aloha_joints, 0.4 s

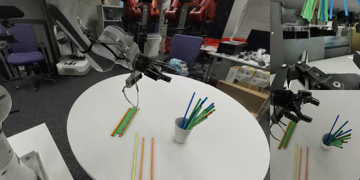R joints 41 10 -38 -129 -90 116 137, 589 -173 333, 34 -91 -22, 94 35 0, 87. Camera 132 -418 545, 61 62 -49, 72 -69 2
[0.721, 0.183, -0.669, -2.259, -1.576, 2.021, 2.399, 0.99]

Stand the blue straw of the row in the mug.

[0.720, 0.159, -0.665, -2.271, -1.569, 2.014, 2.384, 0.99]
